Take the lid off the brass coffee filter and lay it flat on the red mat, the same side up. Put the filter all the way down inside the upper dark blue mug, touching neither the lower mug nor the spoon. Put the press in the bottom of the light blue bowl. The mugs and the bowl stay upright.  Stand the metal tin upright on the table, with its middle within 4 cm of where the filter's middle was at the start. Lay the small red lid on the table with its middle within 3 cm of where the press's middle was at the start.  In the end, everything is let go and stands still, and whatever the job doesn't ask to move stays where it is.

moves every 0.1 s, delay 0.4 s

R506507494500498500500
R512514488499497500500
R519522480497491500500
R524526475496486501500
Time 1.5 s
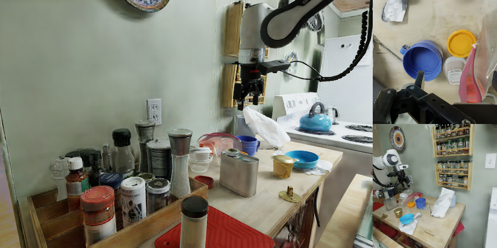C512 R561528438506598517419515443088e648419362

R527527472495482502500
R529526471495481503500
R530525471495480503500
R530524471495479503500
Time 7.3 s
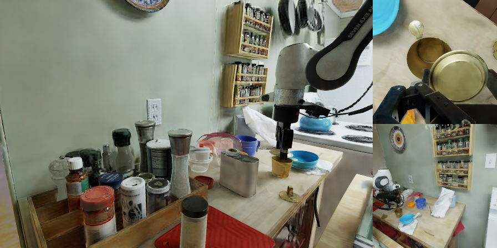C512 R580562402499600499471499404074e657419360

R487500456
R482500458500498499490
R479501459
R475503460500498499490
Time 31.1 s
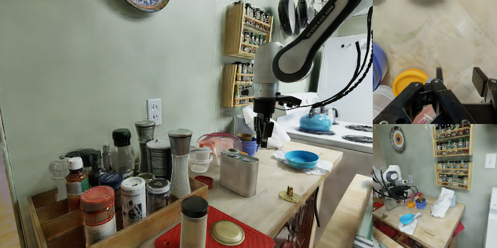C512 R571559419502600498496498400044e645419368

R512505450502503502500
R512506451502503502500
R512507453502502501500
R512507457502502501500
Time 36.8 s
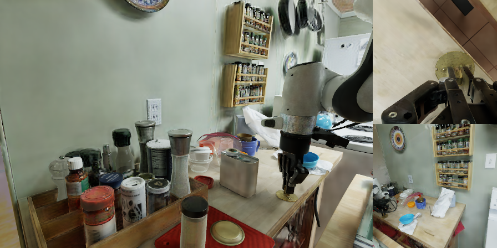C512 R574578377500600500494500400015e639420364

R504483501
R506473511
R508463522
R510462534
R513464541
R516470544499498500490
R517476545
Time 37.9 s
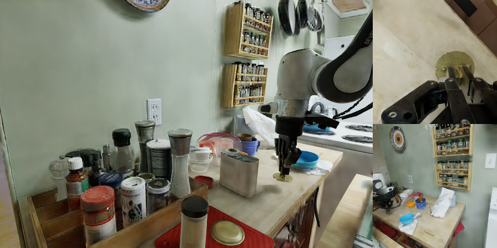C512 R577568392501600499491500400015e650419360

R529482538498497499490
R532481535499497499490
R536481531499497499490
R539481528499497499490
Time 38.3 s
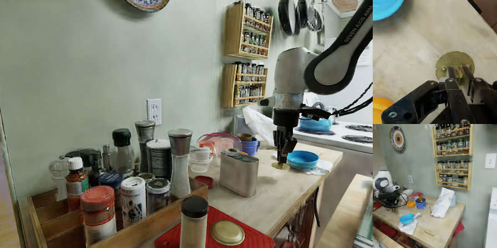C512 R582565405502600498491498400015e653419361

R542481525498497499490
R545482522498497500490
R546485519498497500490
R544488515499497500490
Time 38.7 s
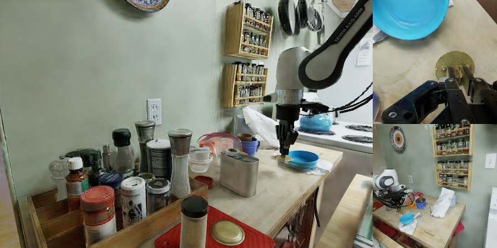C512 R590563415503600497491498400015e656419361

R535491507499497500490
R529496503499496501490
R524500501499496501490
R522502500499496501490
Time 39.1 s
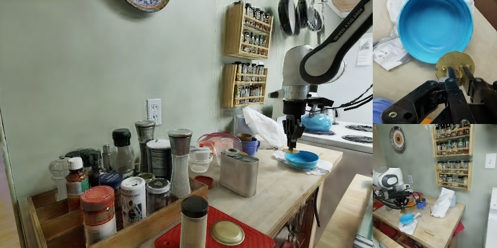C512 R602560425504600496490496401015e660420358

R519502500499497501490
R515502500499497501490
R511503499500497502490
R508506499500497502490
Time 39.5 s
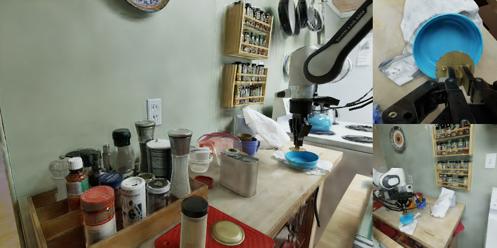C512 R610560428505600495491496401015e662420357

R506508498500497502490
R506510498500497501490
R505510498500497501490
R505507498500497501490
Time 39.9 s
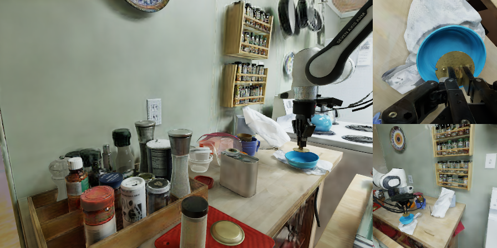C512 R613561429505600495491495401015e662420357

R504504498500497501490
R504501498500497501490
R503499498500497502490
R503499498500497502490
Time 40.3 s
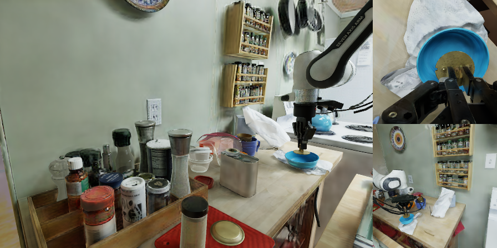C512 R614563429505600495491495401015e660420359

R503499498500497502490
R502499498
R500498497
R499498497
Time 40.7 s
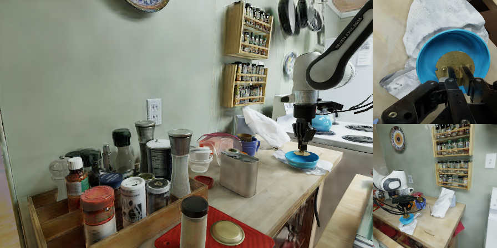C512 R614564429506600495491495400015e660419360

R498497497
R498498498
R498498498
hold
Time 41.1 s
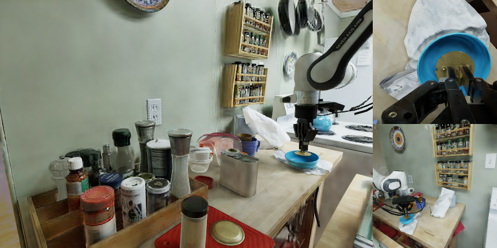C512 R616564429505600494493495400015e660419360

hold
hold
hold
hold
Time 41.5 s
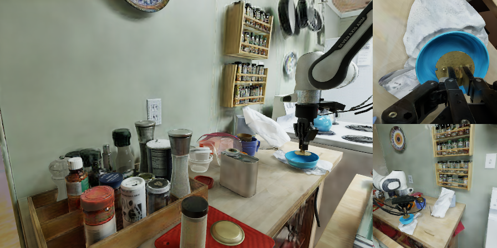C512 R615564429504600495494495400015e661420359

R500510502
R500519504
R500527505
R500532504
R500530503
R500527503
R499521503
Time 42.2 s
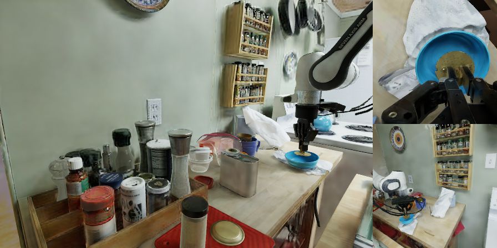C512 R615565429503600496494496400015e661420360

R499516504
R499512504
R498509505
R498506505500500500525
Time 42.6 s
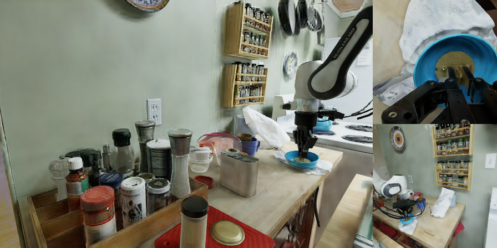C512 R615572429504600495494496400015e655419367

R498505505500500500525
R498505504499500500525
R498505504499500500515
R498504504499500500506
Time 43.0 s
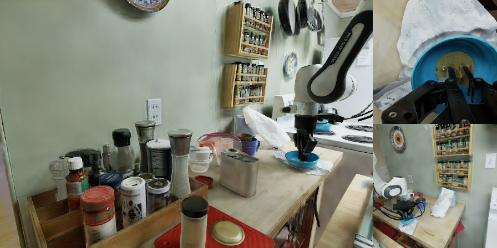C512 R616575429504600495494496400015e652419371

R498503504
R498502502
hold
hold
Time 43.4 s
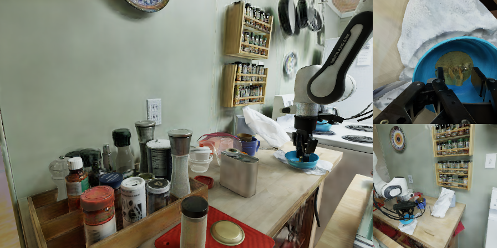C512 R616575429504600495494496400040e652419372

hold
hold
hold
R500487499
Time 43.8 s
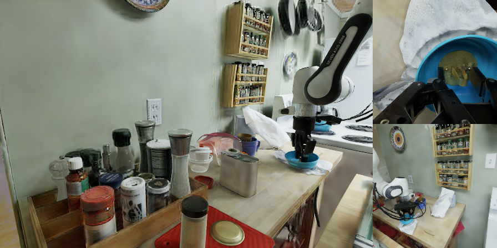C512 R615576430504600495494495400040e650419373

R500476499
R493465495500501500540
R487456490500501500540
R476458483501504500540
R468464476501508499534
R464472472501512499525
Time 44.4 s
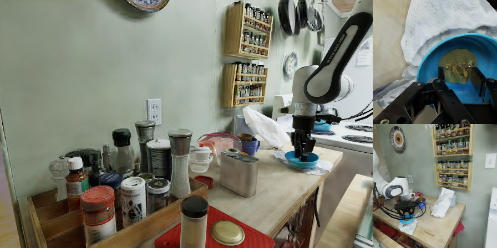C512 R615574430504600494494495400042e652419372

R463479471501515498515
R464483472501517498506
R464485473501518498500
R464486474501518498500
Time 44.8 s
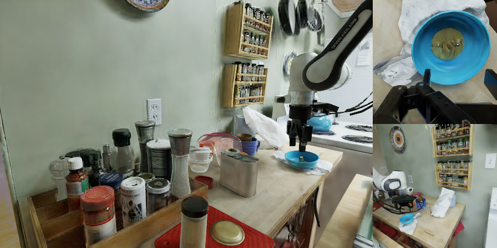C512 R607564427502600495491495401077e658419362

R464486475501518498500
R464486475501518498500
R464487475501518498500
R464488475501518497500
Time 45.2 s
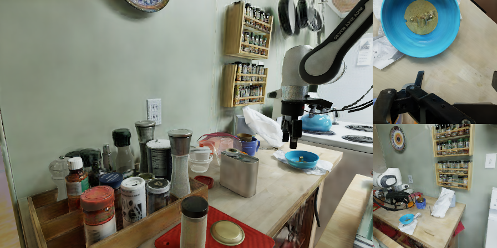C512 R594560420501600496477496403088e659419359

R463490474500518497500
R462491475500518497500
R462492475500518497500
R462493475500518497500
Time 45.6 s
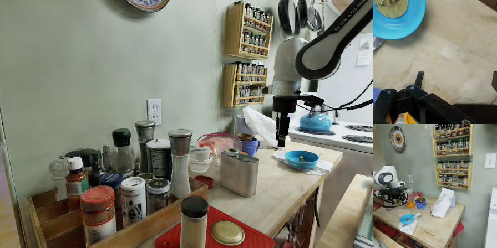C512 R582556413499600497462497408088e658419358

R462493475499519496500
R462494475499519496500
R461494475499519496500
R461495475500518497500
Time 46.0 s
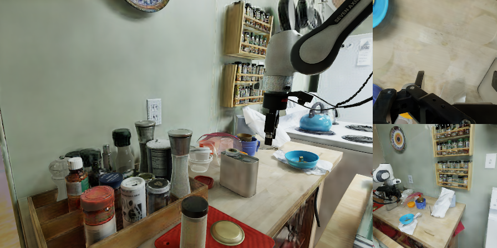C512 R570553406498600499448498415088e655419357

R464497476500516497500
R473499481500513496500
R479501485500510496500
R483502489500507496500
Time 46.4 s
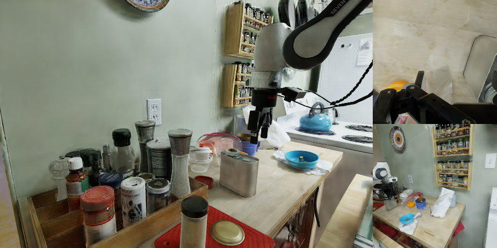C512 R558550399497600499434498425088e650419359

R486502492501506496500
R488502493502505495500
R491502494502504495500
R494503495502503495500
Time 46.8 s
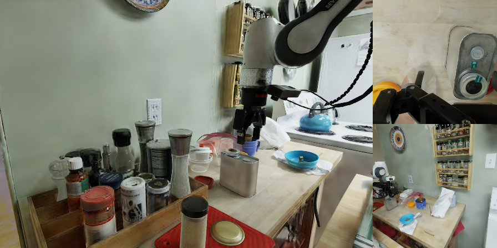C512 R547549392496600498426496433088e644419361

R496505497502502496500
R497506498502502496500
R497507498502502496500
R497506498503502496500
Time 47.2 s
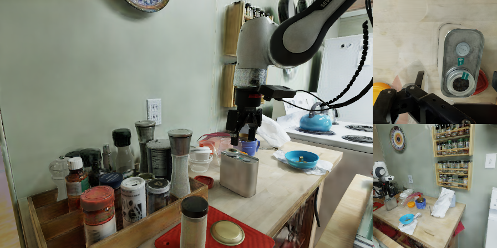C512 R543549390496600498424496435088e641420363

R498505499503502497500
R500503500503501497500
R501502501503501497500
R501501502503501498500
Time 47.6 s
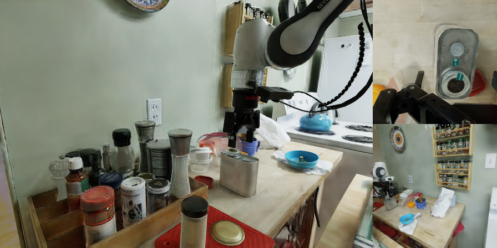C512 R542551389497600497424496436088e639420364

R502501502503501498500
R502501501502502498500
R502500501
R502500502
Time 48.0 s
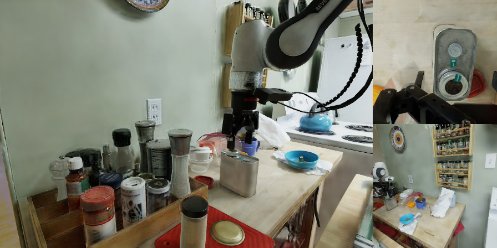C512 R541551389498600498424497436088e637420365

R502500502
R502500502
hold
hold
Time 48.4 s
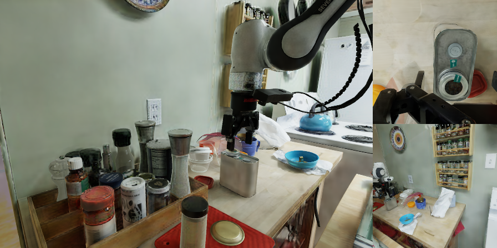C512 R541552388499600500423499436088e637420365

hold
hold
R496508500
R493517500
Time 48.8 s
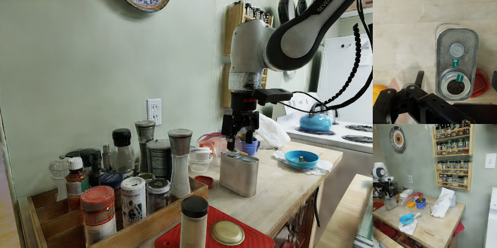C512 R541552389500600500422500437088e636421366

R492524500
R491528500499501501500
R492526500
R493522501
R494516501
R494512501
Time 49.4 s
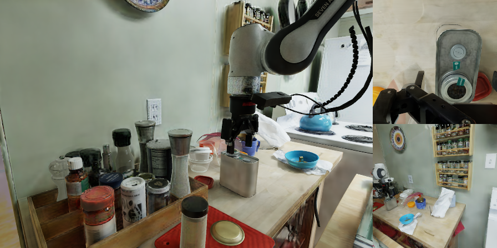C512 R541555389502600500423501437088e634421367

R495507501501501502460
R495504501501501502460
R496502501501501503460
R496501500501500503460
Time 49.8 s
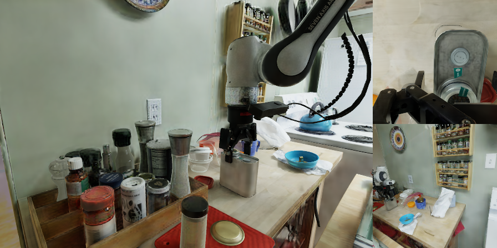C512 R540562389502600499422501437088e629423371

R497501500500500503460
R497501500500500502460
R498501500500500502460
R499501500500500502460
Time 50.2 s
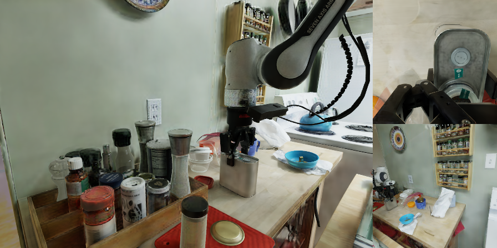C512 R540563389502600499422501438063e628423372

hold
R502502499
R503502499
R503502499
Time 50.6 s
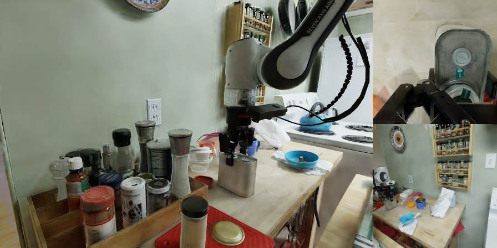C512 R539563389501600500422500438061e628423372

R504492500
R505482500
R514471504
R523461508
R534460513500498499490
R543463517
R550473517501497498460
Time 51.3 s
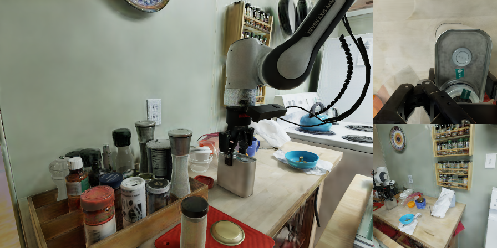C512 R539562389500600500422499438061e629423372

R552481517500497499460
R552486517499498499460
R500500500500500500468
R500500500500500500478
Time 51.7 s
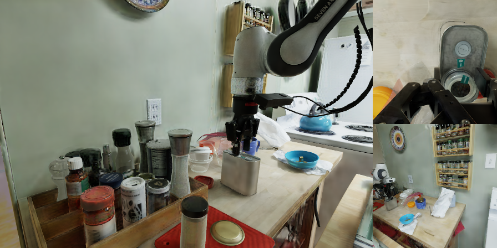C512 R545554393499600500422499438046e638420366

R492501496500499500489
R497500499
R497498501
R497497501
